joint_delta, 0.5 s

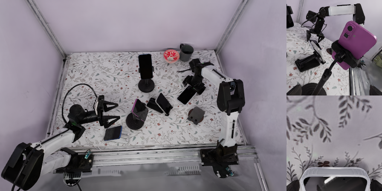R joints 11 129 99 -60 0 55, 419 -319 13, 0 0 -100, -70 -71 0, 94. L joints -26 69 17 48 53 -22, 208 147 200, 19 -98 -3, -89 -18 41, 94. Camera -107 32 971, 46 -3 -89, -4 -100 1

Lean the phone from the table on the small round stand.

R499499499500498500440 L500500500500500500501
